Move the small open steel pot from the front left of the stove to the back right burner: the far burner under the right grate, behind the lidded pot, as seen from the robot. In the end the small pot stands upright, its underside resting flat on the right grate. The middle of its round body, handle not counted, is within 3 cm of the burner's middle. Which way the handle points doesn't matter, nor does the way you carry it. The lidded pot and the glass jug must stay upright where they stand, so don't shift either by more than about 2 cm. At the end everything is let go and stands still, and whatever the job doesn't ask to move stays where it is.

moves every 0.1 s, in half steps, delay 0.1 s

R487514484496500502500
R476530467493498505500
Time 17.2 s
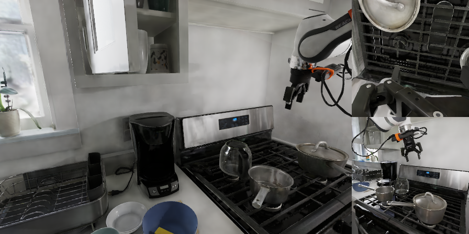C513 R630536441511596527416524451088e653452308

R461548450488498508500
R449560437484498513500
R447560433483496514500
R450562432482496516500
R451562434480496518500
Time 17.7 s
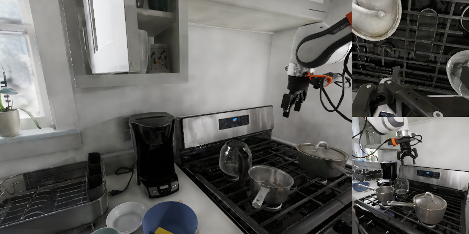C513 R623546432505598518416514448088e653452309

R454562436478494518500
R457566442476492519500
R459572446475492521500
R464574449476492519500
R464578455476492519500
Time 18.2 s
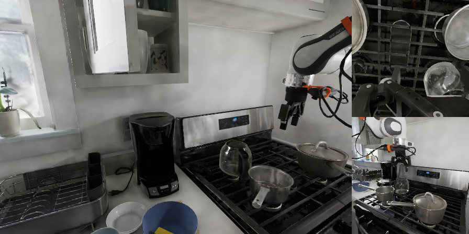C513 R615559421495600504416498446088e653452312

R463582459479492519500
R464582465480494518500
R468582473486494514500
R471576481490496512500
R476566488494496511500
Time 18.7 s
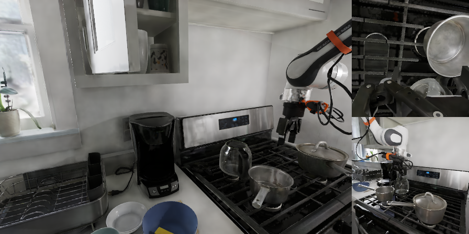C513 R609573413486599490418483445088e650451319

R481554492495496509500
R487542494498496509500
R488534498499498507500
R490528500501498506500
R493524499
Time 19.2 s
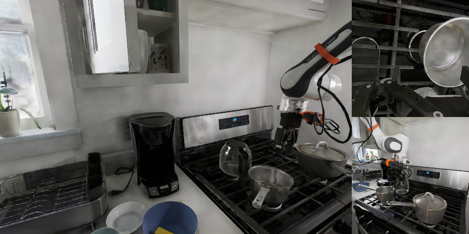C513 R607582412484598486419479445088e647451326

R493522499
R493522499505498504500
R493522499505498504500
R493520499503498505500
R493514499
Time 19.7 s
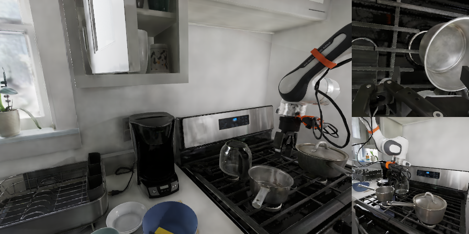C513 R606585411484598486419479445088e646452328

R496508502
R497504503
R497502503
R497502503
hold
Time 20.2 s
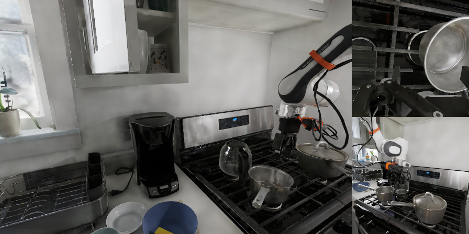C513 R606586411483598486420478444088e646452328

hold
hold
hold
R494528495
R489552491
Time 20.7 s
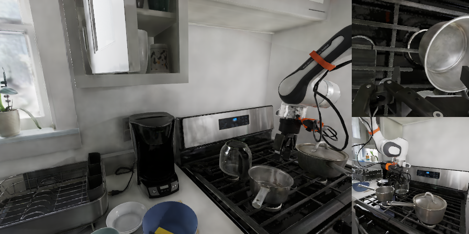C513 R605587411482597487420478444088e645452329

R491554492
R492560494
R493556496
R491550498
R491546498
